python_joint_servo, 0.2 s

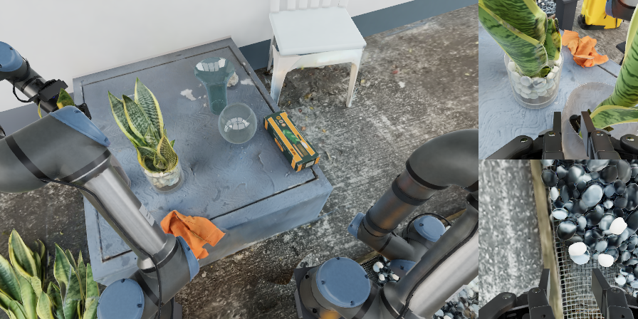R joints -135 -126 -151 7 90 33, 121 -585 156, 1 -1 -100, -98 -19 0, 42. L joints -53 -128 -53 -139 77 161, 528 437 549, -47 -62 -63, -84 53 10, 20. Camera -104 -25 1251, 55 -3 -83, -10 -99 -3
right.servo_j([-2.363, -2.195, -2.629, 0.119, 1.572, 0.571])
right.gripper.move(0.042)
left.servo_j([-0.921, -2.232, -0.929, -2.429, 1.352, 2.814])
left.gripper.move(0.020)

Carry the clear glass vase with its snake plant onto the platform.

right.servo_j([-2.412, -2.292, -2.612, 0.194, 1.569, 0.527])
left.servo_j([-0.923, -2.220, -1.005, -2.365, 1.353, 2.822])
left.gripper.move(0.021)
